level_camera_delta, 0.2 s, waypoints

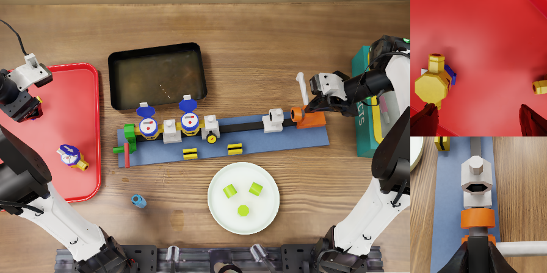R 271 789 338, -65 76 -4, -7 -1 100, 15. L -427 772 334, 6 99 11, 74 2 -67, 64. Camera 906, 0 95 31, 100 0 0

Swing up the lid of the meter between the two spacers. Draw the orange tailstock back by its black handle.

R504500501500503498485 L457515521493513507501
